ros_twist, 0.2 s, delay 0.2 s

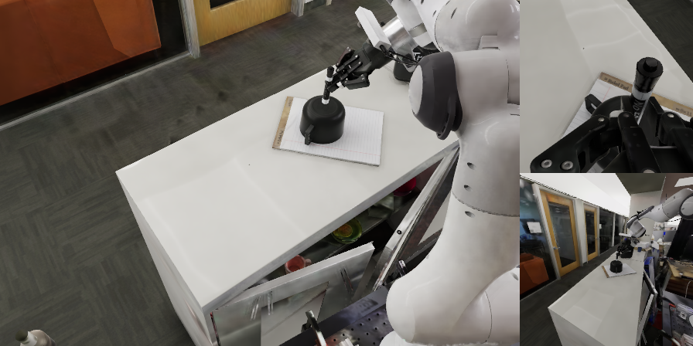R 620 -171 175, 24 72 -65, 96 -29 4, 16. Camera -69 403 922, 54 -29 -79, -47 -88 0

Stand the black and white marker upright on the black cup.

twist: {linear: {x: 0.000, y: 0.002, z: 0.002}, angular: {x: 0.00, y: 0.00, z: 0.00}}
gripper: {position: 0.000}
